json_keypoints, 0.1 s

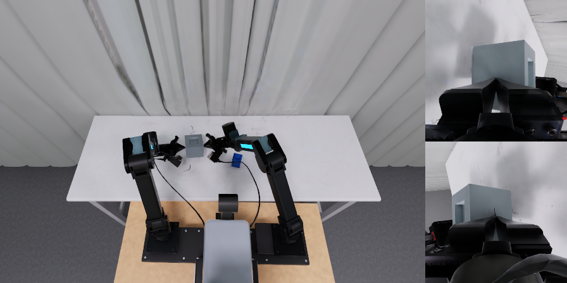R 441 100 86, 17 80 -58, -12 -56 -82, 0. L 422 213 97, 45 -71 -55, 26 -48 84, 0. Camera -185 43 1132, 53 1 -85, 2 -100 0
{"right": {"points": [420.5, 3.7, 155.0, 442.4, 105.2, 93.9, 440.1, 93.9, 77.6]}, "left": {"points": [368.3, 297.5, 162.5, 424.6, 207.8, 105.2, 419.3, 217.4, 88.4]}}

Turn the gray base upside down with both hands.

{"right": {"points": [416.7, 15.6, 175.1, 432.2, 122.5, 121.8, 428.2, 112.7, 104.8]}, "left": {"points": [366.7, 288.1, 174.0, 420.6, 193.5, 122.6, 413.4, 200.8, 105.4]}}
